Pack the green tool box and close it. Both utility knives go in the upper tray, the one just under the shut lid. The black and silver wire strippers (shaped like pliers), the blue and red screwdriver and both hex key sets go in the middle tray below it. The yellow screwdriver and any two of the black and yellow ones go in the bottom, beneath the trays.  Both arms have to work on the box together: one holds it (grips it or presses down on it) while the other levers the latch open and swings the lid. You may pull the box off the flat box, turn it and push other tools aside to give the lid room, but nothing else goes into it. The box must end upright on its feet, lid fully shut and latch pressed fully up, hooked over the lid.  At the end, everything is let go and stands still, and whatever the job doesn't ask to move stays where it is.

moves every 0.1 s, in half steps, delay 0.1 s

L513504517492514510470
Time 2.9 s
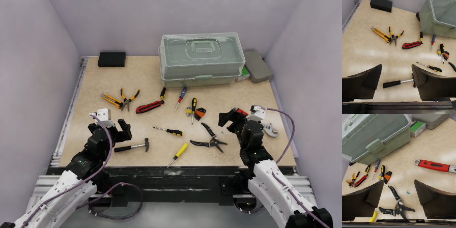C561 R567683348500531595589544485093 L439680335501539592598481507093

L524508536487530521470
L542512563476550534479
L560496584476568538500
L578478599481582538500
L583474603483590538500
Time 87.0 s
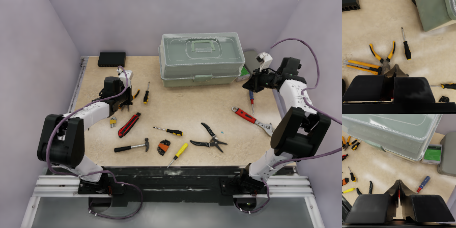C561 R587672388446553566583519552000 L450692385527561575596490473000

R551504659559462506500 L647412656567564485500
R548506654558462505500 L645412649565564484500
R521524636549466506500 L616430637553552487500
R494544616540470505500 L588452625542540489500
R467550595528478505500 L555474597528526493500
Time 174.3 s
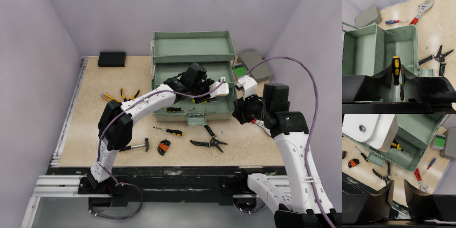C561 R565655340467567566586492550029 L544671368577559525507531405026

hold
L501518504
L502536507
L502554511
L501572515
L500584519
L499582521
L496576524
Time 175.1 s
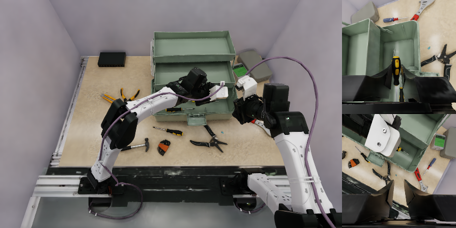C561 R565655340467567566586492550029 L545679369577559524506531405026

L496570524
L498568525
L498568525
L497566522
L495562520
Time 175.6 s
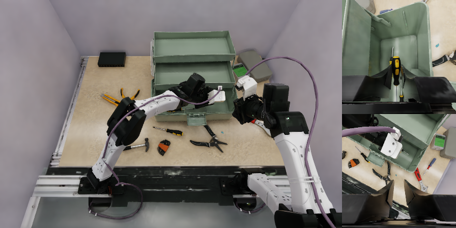C561 R565655340467567566586492550029 L546691373577559524506531405026

L493552514
L494544513
L491532508
L492526504
L490524499
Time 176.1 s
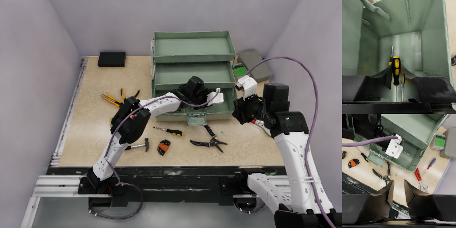C561 R565655340467567566586492550029 L547697376578558525507532406026

L490522499
L488522498
L488522498
L488520498
L491516495
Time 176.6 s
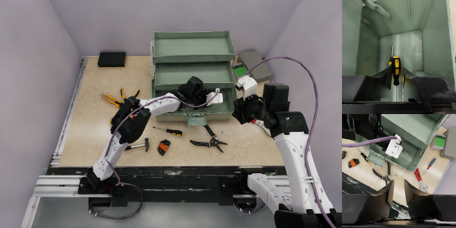C561 R565655340467567566586492550029 L546698376578557526507532406026

L498510495
L500506494
L500504494
L499504496
L499506496
L499504497
L499504497
L496504499
L499504497
L499504497
L499504497
L498504499
L496504499
L499504497
hold
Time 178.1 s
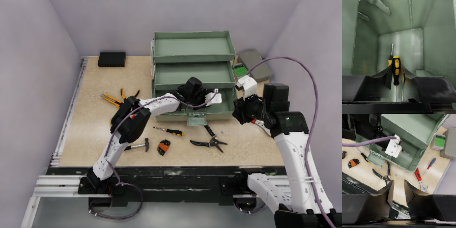C561 R565655340467567566586492550029 L545700376577558526508532406026

hold
hold
hold
R524510523492512497514 L500502500499502502514
R547518548487524495514 L500502500499500502512
R580534582476540490511 L498476493499502502511
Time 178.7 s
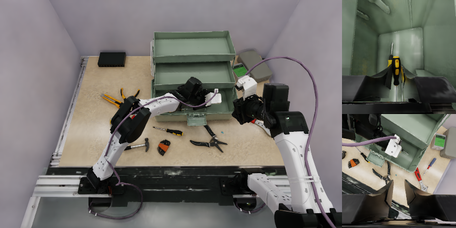C561 R565656341468568566587493549037 L545700377577558526508532405031

R604536610473554486500 L500452481
R612544623475556485500 L500424475
R615548626482556485500 L500392468
R611546625488550485500 L502354463504502495500
R609550631491546484500 L509318461508502490500
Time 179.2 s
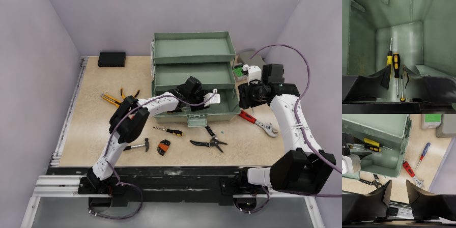C561 R583669359491584554597495524042 L542700374574564523506527404037

R607558632493542485500 L510294463511500487500
R603564631493540485500 L503286473513498486500
R598560621494538485500 L458310469507482486500
R592554612494536487500 L412344461499466489500
R578540588496530488500 L364382453491450495500
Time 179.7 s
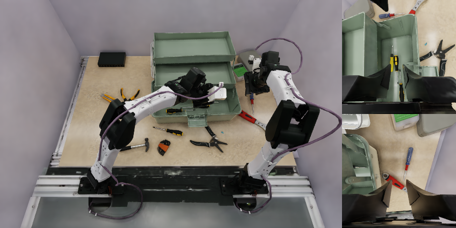C561 R602686385509589544599489500042 L539674364575563522506527404037

R565530569495526490500 L342406454487440495500
R541516533496518492500 L337420459487434495500
R525502513498512495500 L330428467487430494500
R516498497498508495500 L340434474490432492500
R512494496497508497500 L352438476492436493500
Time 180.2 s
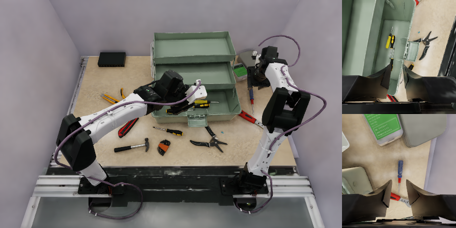C561 R608690394516589542599486492042 L512665352565567535530519407037

R512494496497506497500 L383448483494446492500
R512494496499506497500 L405458488496454494500
R511496498 L437472497498466495500
R509500499 L461480503499474496500
R504500499 L478480509504482495500
